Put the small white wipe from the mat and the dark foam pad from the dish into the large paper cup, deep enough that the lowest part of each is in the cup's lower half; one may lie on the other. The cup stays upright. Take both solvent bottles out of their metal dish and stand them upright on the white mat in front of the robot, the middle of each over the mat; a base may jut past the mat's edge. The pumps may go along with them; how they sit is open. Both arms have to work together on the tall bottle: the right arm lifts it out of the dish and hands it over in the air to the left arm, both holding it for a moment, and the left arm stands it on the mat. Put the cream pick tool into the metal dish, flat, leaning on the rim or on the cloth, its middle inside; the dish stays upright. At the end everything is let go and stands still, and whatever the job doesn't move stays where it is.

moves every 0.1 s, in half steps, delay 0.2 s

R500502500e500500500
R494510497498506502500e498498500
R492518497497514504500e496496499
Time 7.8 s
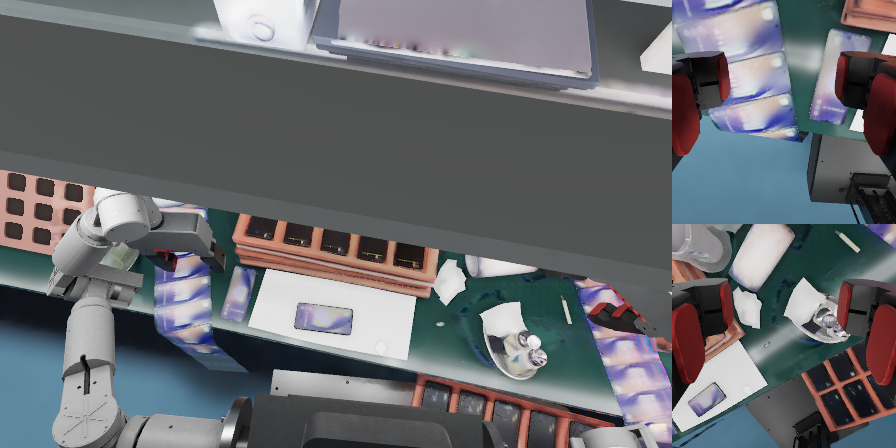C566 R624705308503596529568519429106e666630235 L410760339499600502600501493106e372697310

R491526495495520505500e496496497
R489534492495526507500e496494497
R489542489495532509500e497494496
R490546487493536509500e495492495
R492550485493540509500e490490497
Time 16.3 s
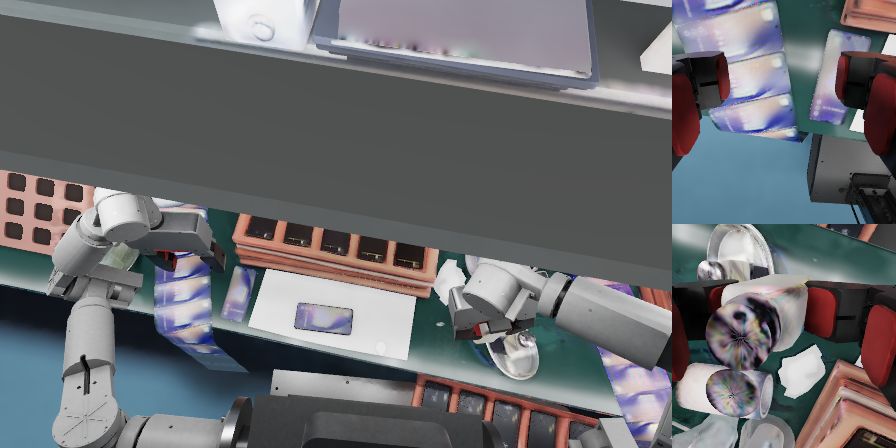C566 R587751296523597492403522492023e603614258 L410760339499600502600501493106e372697310

R412496507508520501490e481528538
R415494505508520503490e481526534
R419492501507520505490e482524528
R426492498507520505490e484524526
R432492497505520505490e485522524
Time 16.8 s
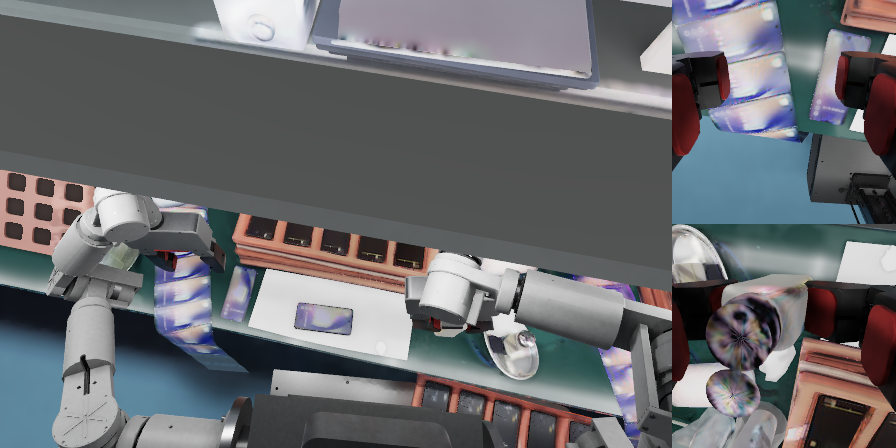C566 R565749299519598496403519512023e598621268 L410760339499600502600501493106e372697310

R442492498503518504490e485520520
R450494497501514504490e488518517
R462494495501512504490e492512511
R472496496501510504490e495508507
R482498498e497506506
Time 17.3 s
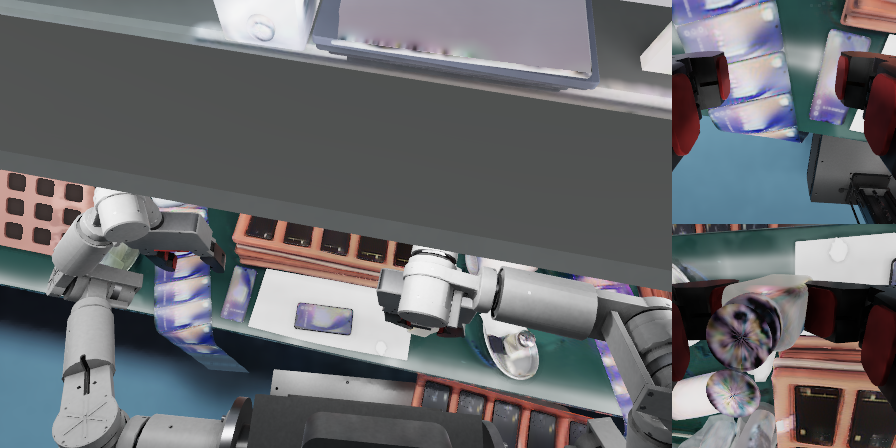C566 R550747298514599496405515527023e595625273 L410760339499600502600501493106e372697310

R492500497e496504503
hold
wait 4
L502502498e500502500
L512506498498506498500e504506501
L525510495497514494500e506512501
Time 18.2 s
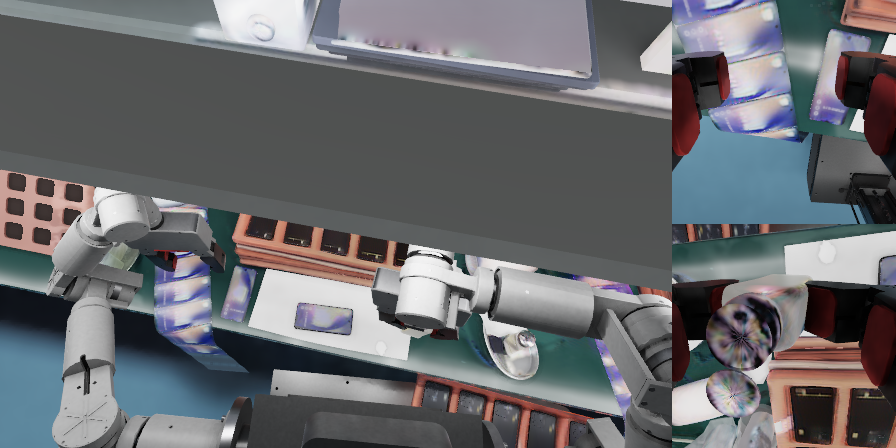C566 R548747298513599497405514529023e595626274 L410760339499600502600501493106e372698310

L540514491497518492500e510518501
L550520486495522489500e514524500
L561524484494528485500e516530500
L569524479494534481500e518536498
L582526475495538479500e523542497
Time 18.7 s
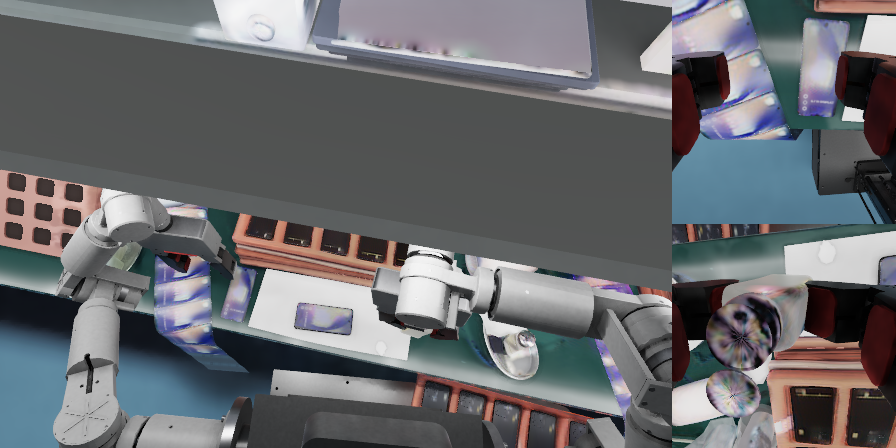C566 R548747298513599497405514529023e595626274 L421764337507600498597493475106e375703310

L587526471495538477500e525542495
L593522466497540473500e525548491
L602520461498544469500e530552490
L604518459498544467500e532552486
L609512456500544466500e535554482
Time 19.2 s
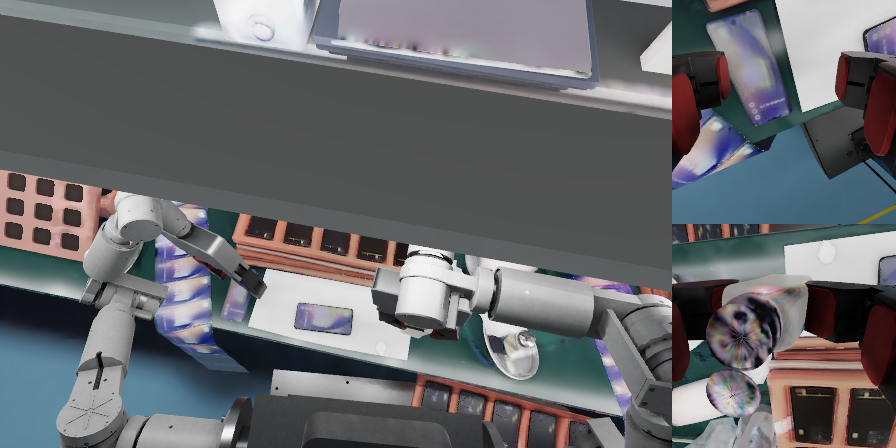C566 R548747298513599497405514529023e595626274 L444771329527596488576472442106e382714309

L607506454503542464500e535554480
L609500452505542460500e534556474
L607494452506540458500e536556470
L607486452508538455500e539556467
L601480457510534455500e537552465
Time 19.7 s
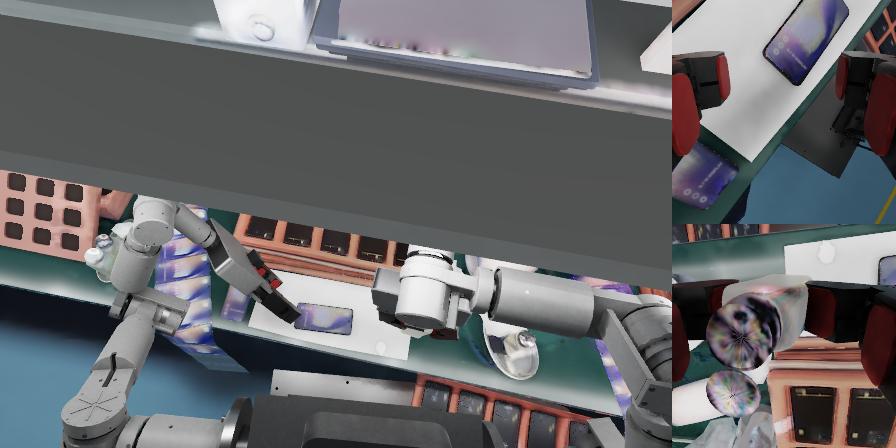C566 R548747298513599497405514529023e595626274 L473772317551582475533454417106e391728303

L600474459512530455500e537552461
L592470464514524455500e536548458
L585466469514522455500e536546456
L580462472516518456500e536542454
L574460477516514456500e537540452
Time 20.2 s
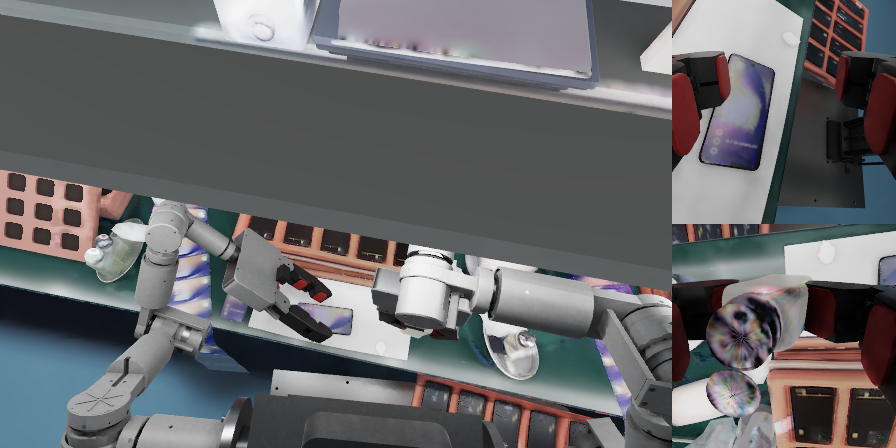C566 R548747298513599497405514529023e595626274 L499765306573560466490460409106e401741293

L563464482515510460500e534536454
L558462489517506462500e532530456
L549464494517504464500e530526458
L543466498516502468500e527522461
L536468501514500472500e527518463
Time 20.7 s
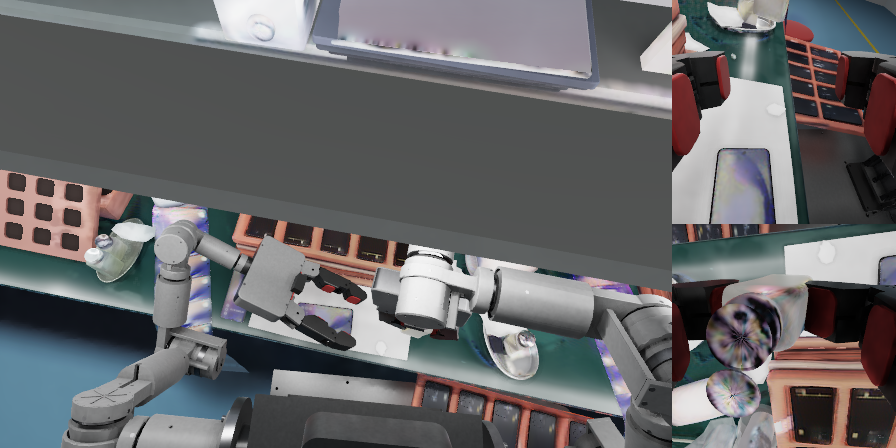C566 R548747298513599497405514529023e595626274 L515755302588535466471483406106e410750282

L530472502513498476500e523514467
L526476503511496479500e520514468
L520480505510496483500e518510474
L513484506508498487500e513506481
L509490505505498491500e510504487
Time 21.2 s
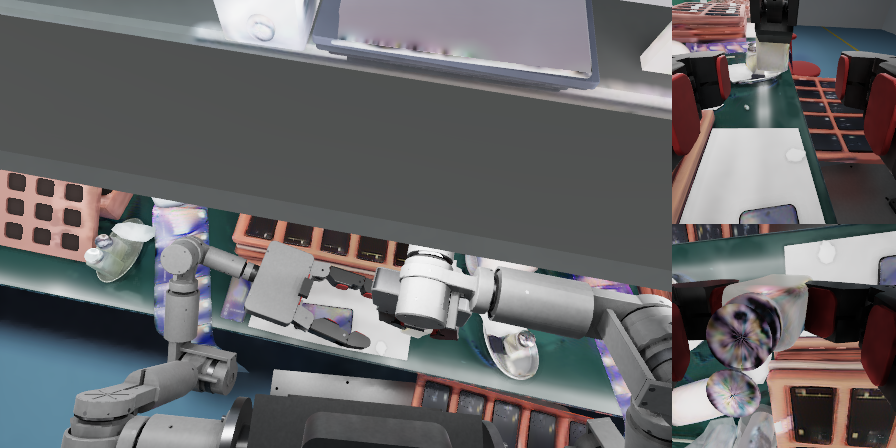C566 R548747298513599497405514529023e595626274 L523748303594519471470501405106e415754274

L506494503503498494500e506504489
Le503502494
hold
hold
hold
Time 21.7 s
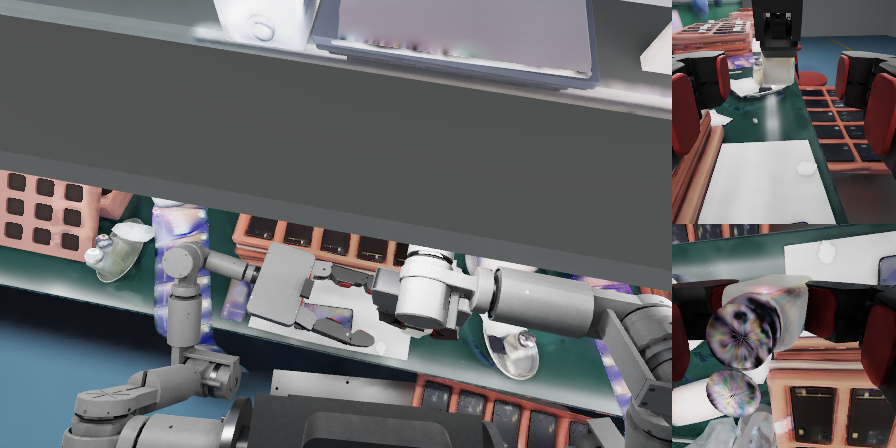C566 R548747298513599497405514529023e595626274 L524746304595515472471505404106e416755272

hold
L506498501e498500502
L524496503e487500506
L544494506502500498500e476500511
L560494504e470498516
L571498495e465496520
L575506486e463494519
L571512481e465494518
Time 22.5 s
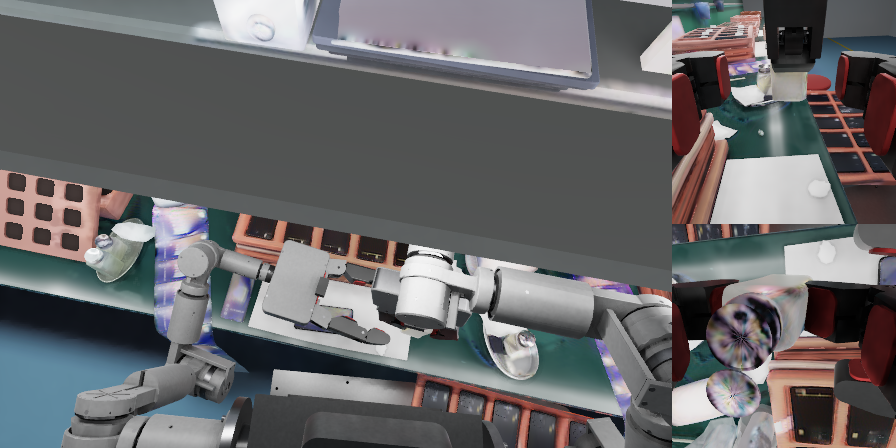C566 R548747298513599497405514529023e595626274 L537744304595514473472507404106e412754275

L560516474e470494516
L543518477498500502500e476494513
L526514485e487496508
L511506495e494500501
hold
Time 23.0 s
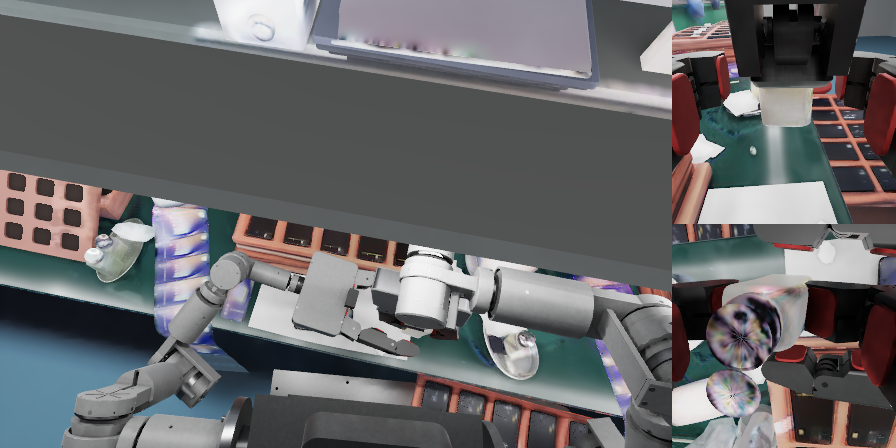C566 R548747298513599497405514529023e595626274 L551748298595514472471506404106e405753278

hold
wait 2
L500500500500500500460
R500500502 L500500500500500500460
L500500500500500500460
L500500500500500500460
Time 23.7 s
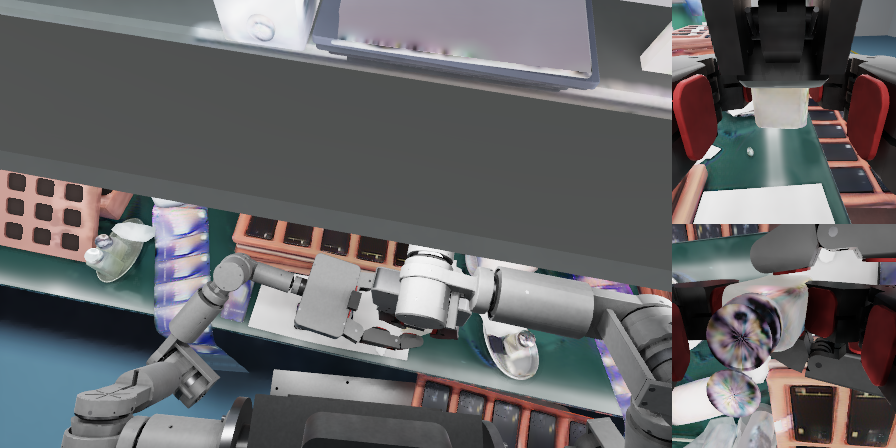C566 R548747298513599497405513529023e595626274 L551749297595514472471506405069e404753279

Re510514517 L500500500500500500470
Re509518521 L500500500500500500489
L500498500500500500493
L500500500500500500493
L500500500500500500494
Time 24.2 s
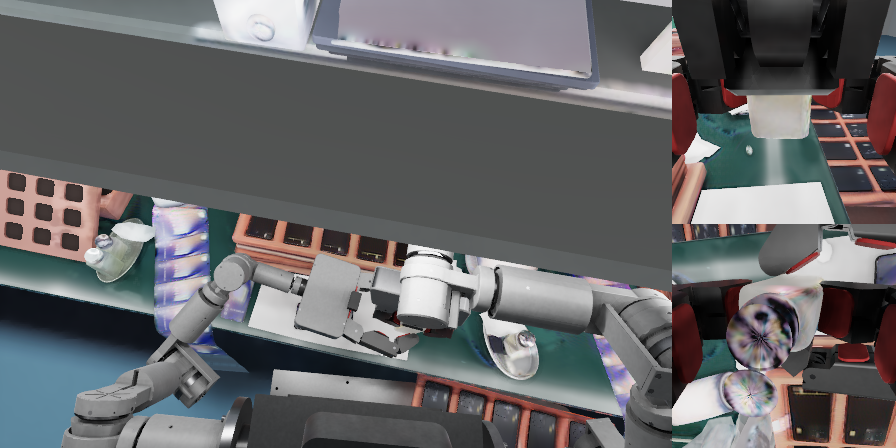C566 R547747299512599497405513529022e596628276 L551749297595515472471505405017e404753279

hold
Re508516517
Re508518519
hold
hold
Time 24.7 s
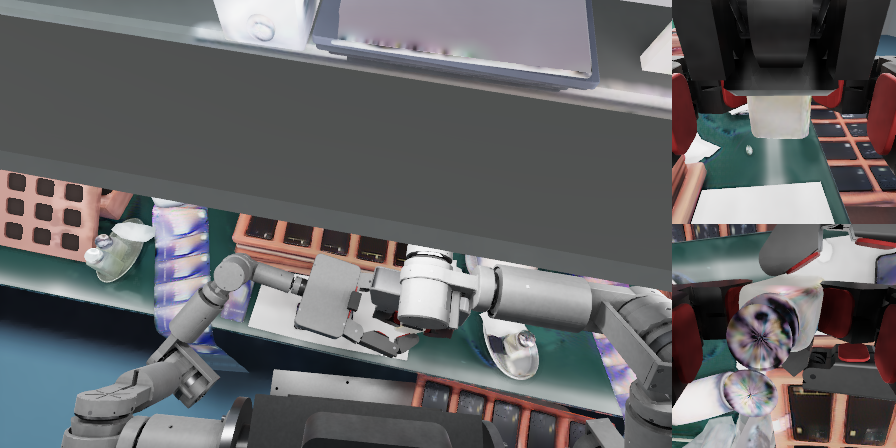C566 R547747299513599497405513529022e596629278 L551749297595515472471505405017e404753279

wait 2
Re506516515
Re508518517
R500500500500500500540
R500500500500500500540
R500500500500500500540
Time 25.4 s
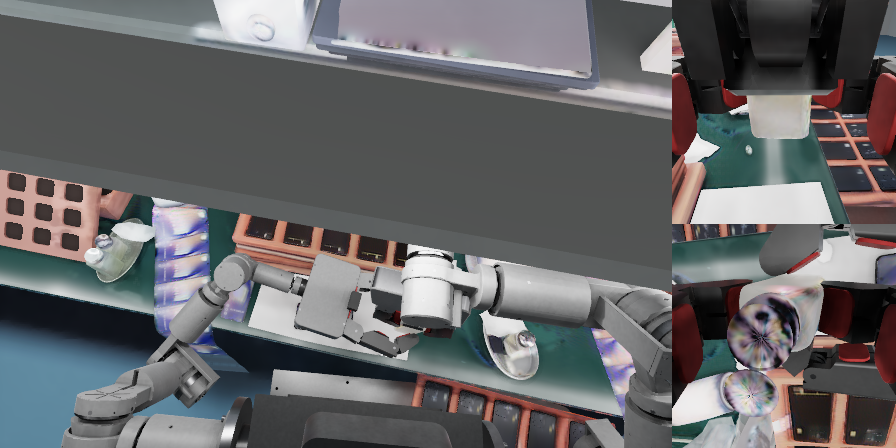C566 R547747299513599497405513529022e597631280 L551749297595515472471505405017e404753279

R500498502500502500540
R502498500500500500540
R498500500500500500522e504514513
R498500500500500500513e504516515
hold
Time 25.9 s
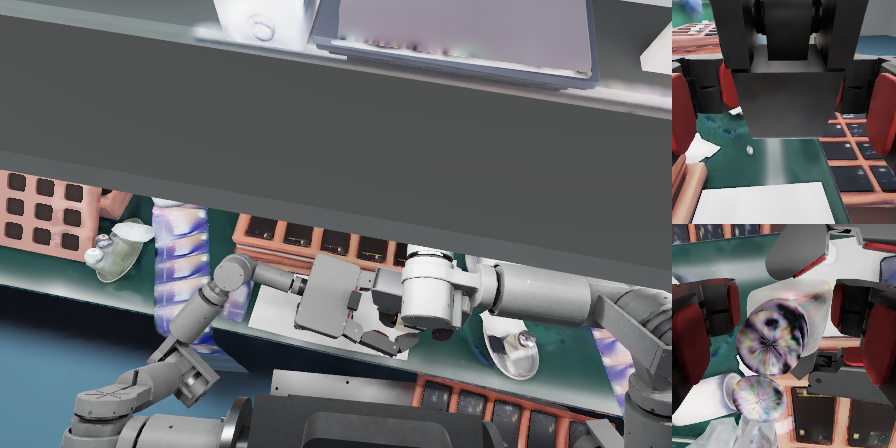C566 R548747298514599496405514529105e598632280 L551749297595515472471505405017e404753279

hold
hold
R500488500 Le490498503
R500476500 L500498500e489498505
R500472500
R500472500e499504504 L500498500
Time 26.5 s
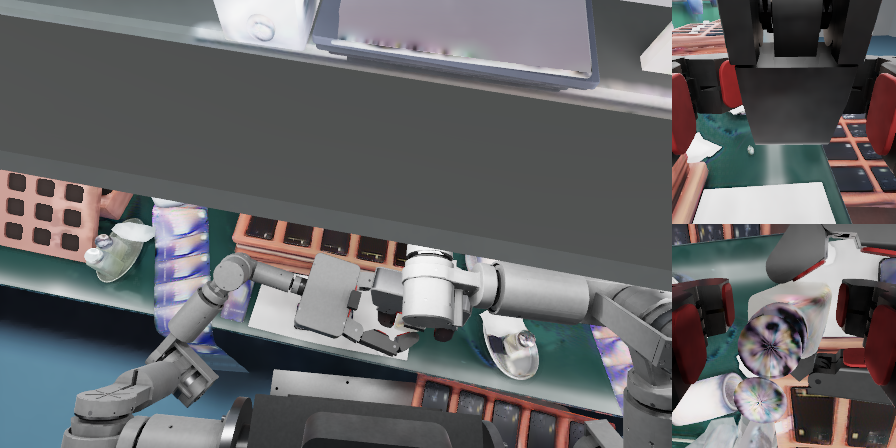C566 R548745298513599496405514529106e598633282 L551749298595515472471505404017e404753279

R500482500e501508508
R500482500 L500498500
R500474500 L500496500
R500472500 L500496500
R500474500 L500494500
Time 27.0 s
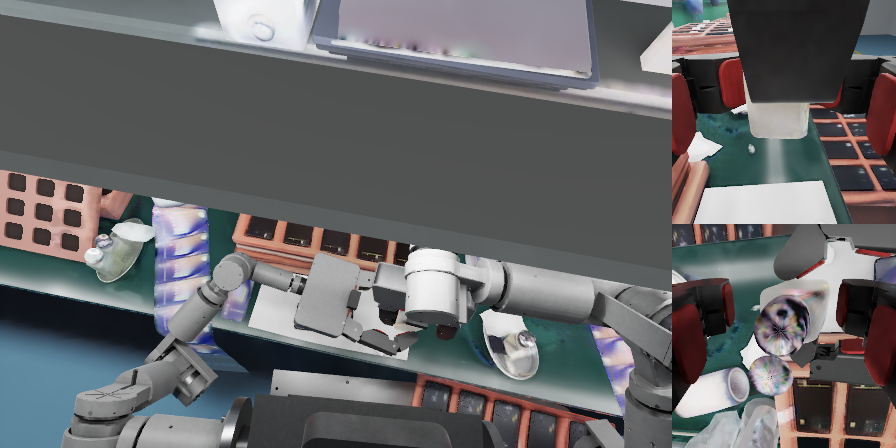C566 R548738298513599496405514530106e598633281 L551749298595515472471505404017e403752279

R500478500 L500494500
R500478500
R500480500 L500498500
R500486498e499506506
R500486498e499508506 L500496500
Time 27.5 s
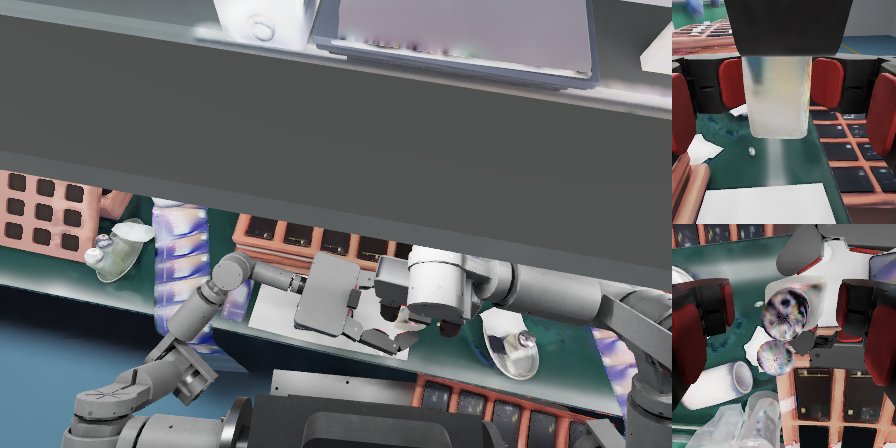C566 R548732298513599496406514530106e597631279 L551748298595515472471505404017e403752280

R502486500 L500496500
R502486502 L500496500
R500488500 L500496500
R500490500
R500490500 L500498500
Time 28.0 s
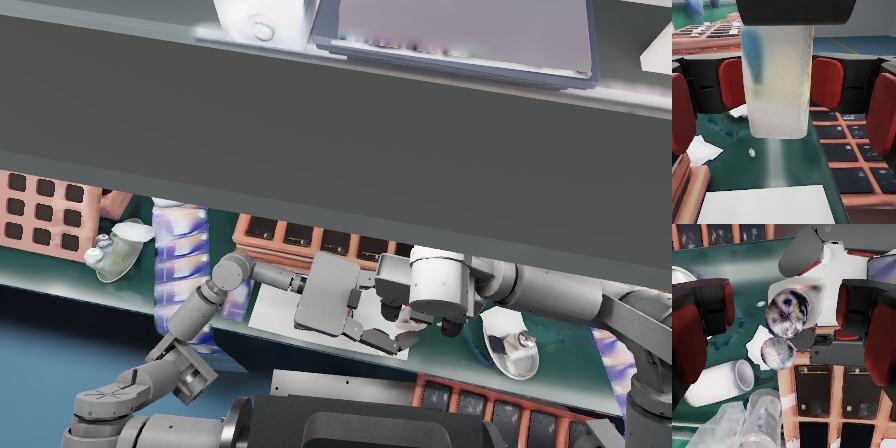C566 R548729298513599496405514530106e596631279 L551747298595515472471505404017e403752280

R500492500 L500496500
R502492500
R502492500
R500494500 Le490498503
R500494500e499508508 L500498500e487496504
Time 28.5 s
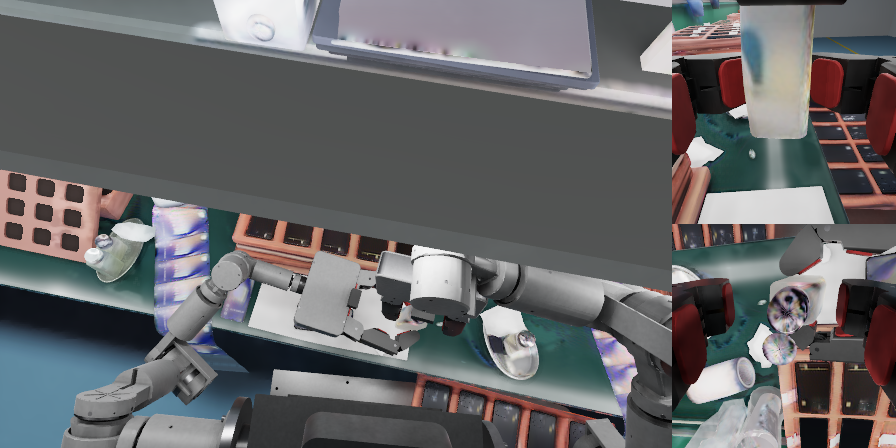C566 R548726298513599496406514530106e595631279 L551746298595515472471505404017e403752280

R500494500e501510508
R502496502
R502496500 L500498500
R500496500
R500494500
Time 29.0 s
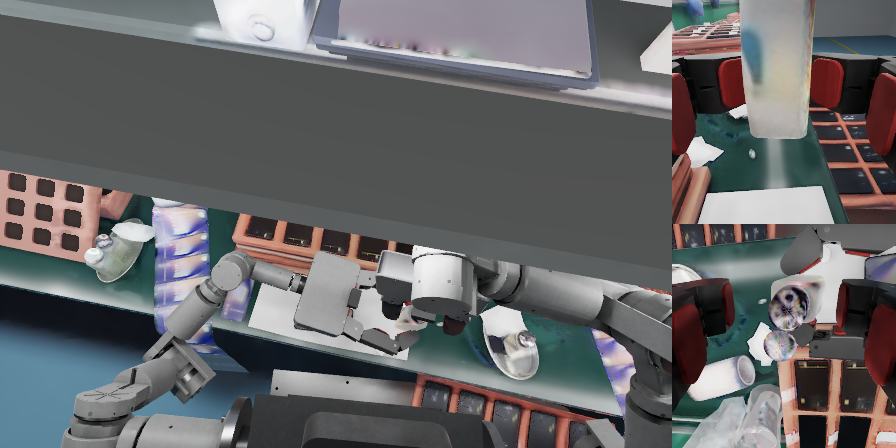C566 R548725298513599496405514529106e595631279 L551746298595515472471505404017e402751281

R500494500 L500498500
R500496500
R500496500
R502494500 L500498500
R502496500
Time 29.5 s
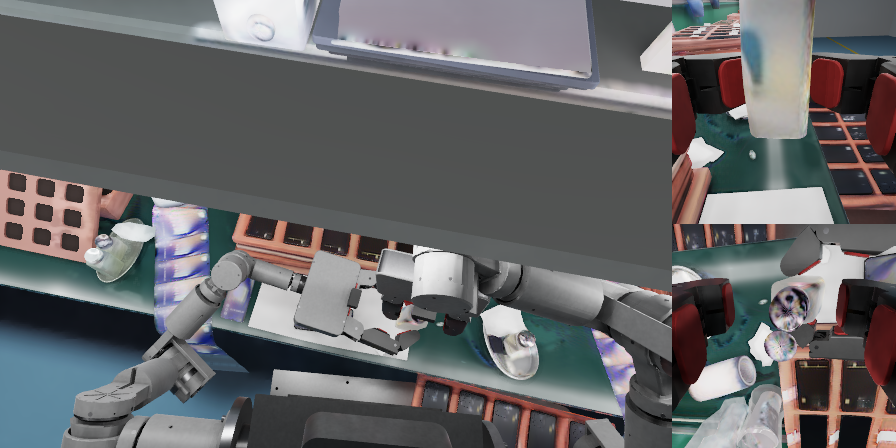C566 R548724298513599496405514530106e595631279 L551746298595515472471505404017e402751281

hold
hold
hold
hold
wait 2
L494510499
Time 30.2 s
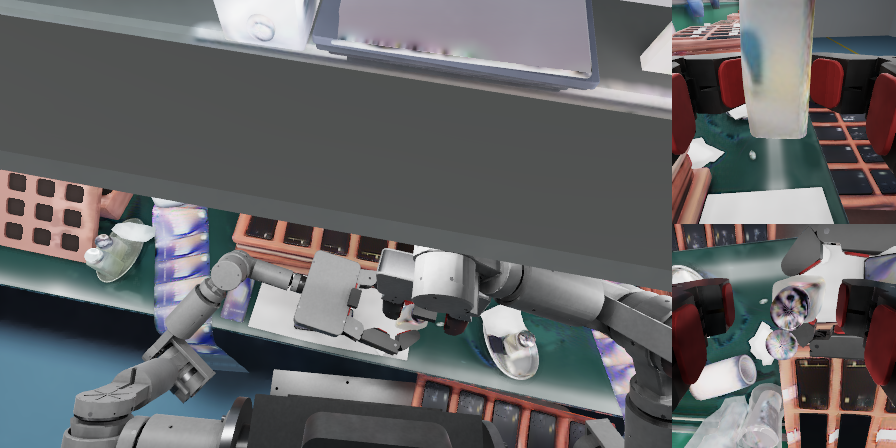C566 R548723298513599496405514529106e594631279 L551746298595515472471505404017e402751281

L486520500500498500494
L484524502
L484524502
L484524502500498500494
L484524502
L484524502
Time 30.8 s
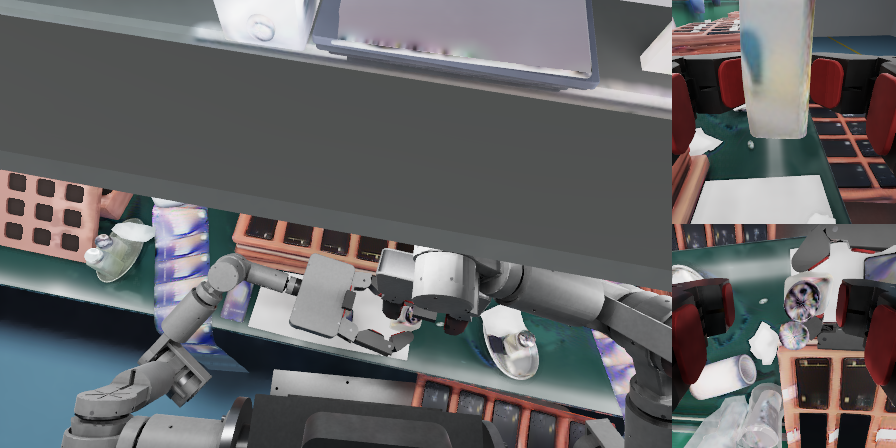C566 R548723298513599496405514529106e594631279 L548751298595515473472505404017e399752278

L486520502
L484516502500496500494
L477514505
L475516505498496500494
L477514505
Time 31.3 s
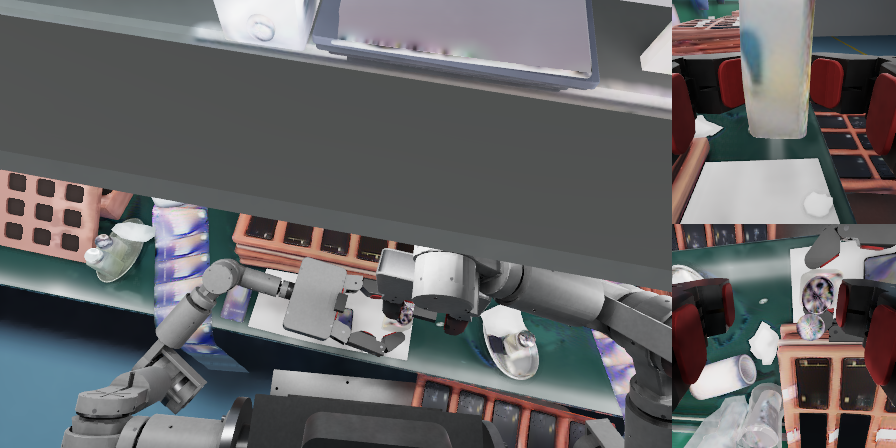C566 R548723298513599496405514529106e594631279 L543756299596515475474505404016e395754274

L477514505500496500494
L475514505
L475516505500496500494
L477514503
L477510505500496500494
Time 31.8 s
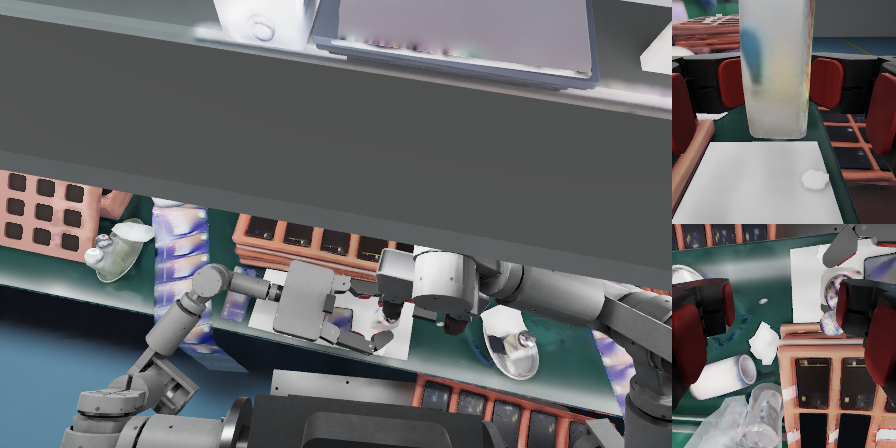C566 R548723298513599496405514529106e594631279 L537760301597514479478505403016e391755269

L475508507500494500494
L473508507
L473510505500496500494e472496486
L473510507500494500494e472496484
L473508507
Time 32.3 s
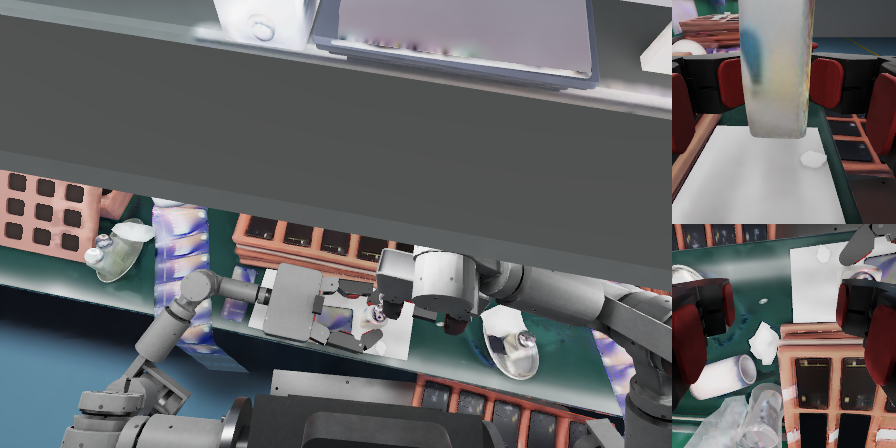C566 R548723298513599496405514529106e594631279 L530762302597514482482505402016e386755265

L473508507500496500495
L475508507
L477508507500496500495
L475508505500494500495
L473508505
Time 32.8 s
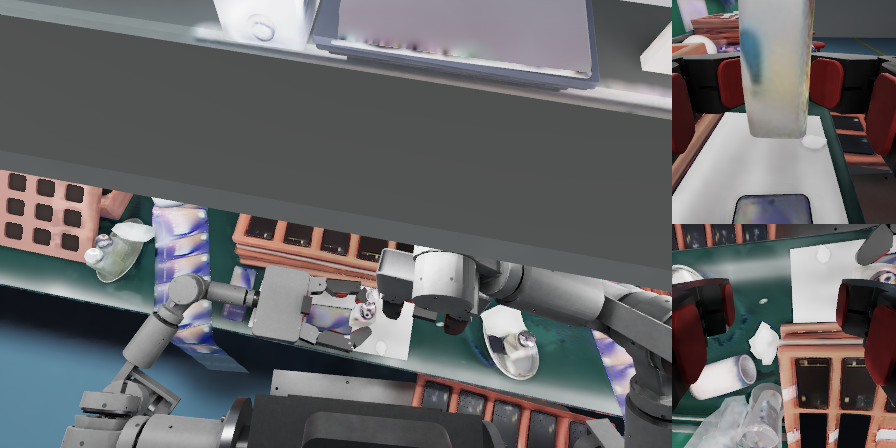C566 R548723298513599496405514529106e594631279 L523764304598514486485505401016e380754261

L473510507500496500495
L475508507
L473508505500496500495
L475508505500494500495
L475508505
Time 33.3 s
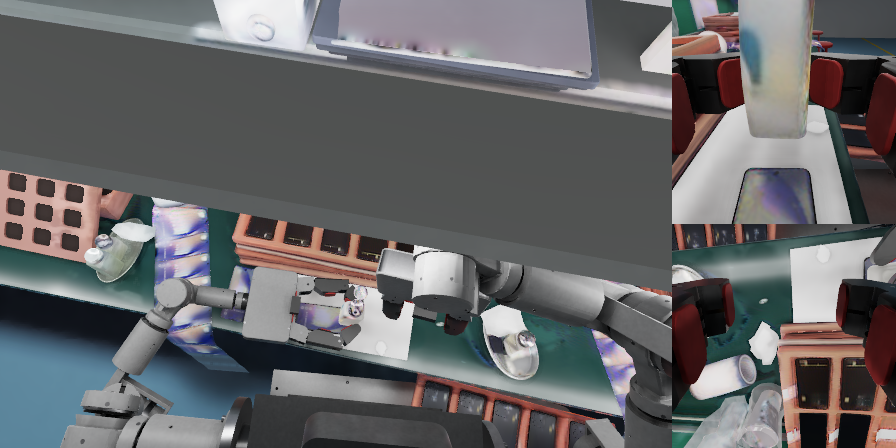C566 R548723298513599496405514529106e594631279 L516766306599514490490505401016e377753256

L475508505500496500495
L475508505
L473510505498496500495
L473508507500496500495
L473510507500496500495
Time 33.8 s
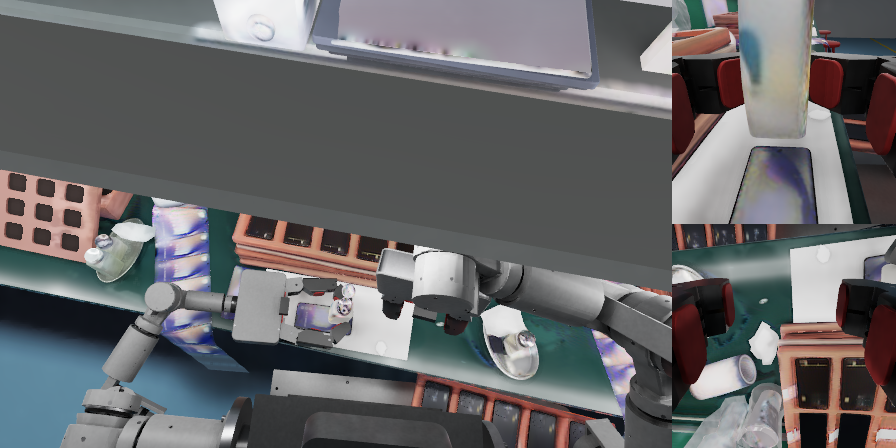C566 R548723298513599496405514529106e594631279 L510768308599514494494505400016e373752251

L475508507500496500495
L475508505500496500495e482490485
L475508505500496500495e482490485
L475508505500496500495
L475508507500494500495
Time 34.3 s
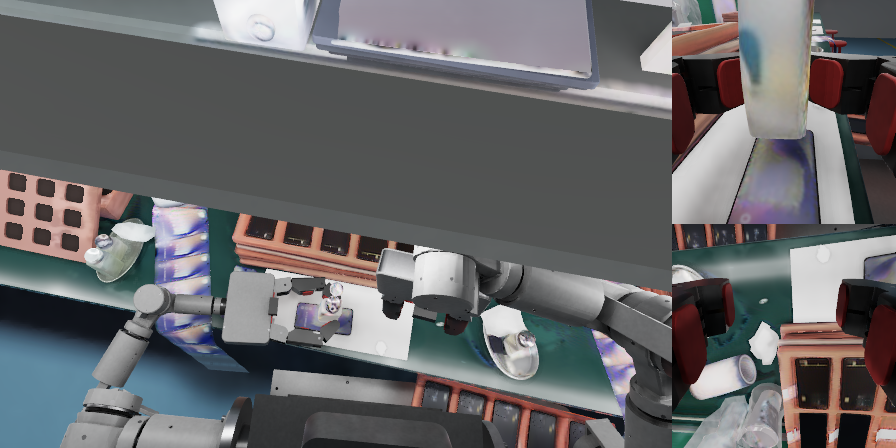C566 R548723298513599496405514529106e594631279 L503770309599514498497505400016e370751248

L475508505
L473508505500496500495
L473508507
L475508507498496500495
L473508507500494500495
